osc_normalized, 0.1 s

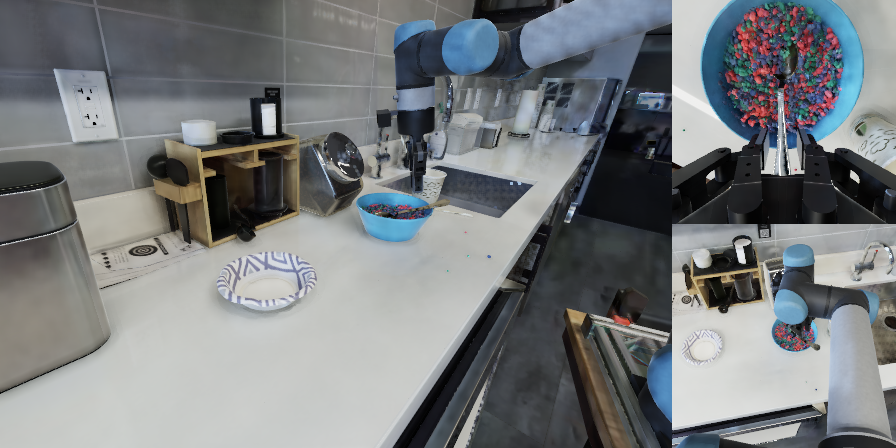R 477 -236 277, -16 -6 -99, 33 -94 0, 27. Camera 363 477 476, 36 -84 -41, -91 -41 5

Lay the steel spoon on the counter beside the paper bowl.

[-0.006, -0.002, -0.037, -0.001, -0.001, 0.007, 0.37]
